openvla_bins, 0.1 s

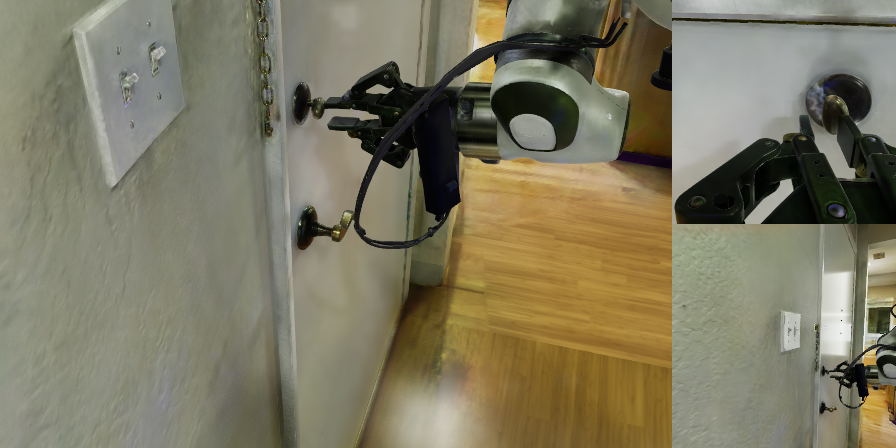R 1 -139 993, -90 -10 43, -17 -82 -54, 26. Camera 770, 0 -79 -61

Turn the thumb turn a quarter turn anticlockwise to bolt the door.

128 128 128 127 128 128 0
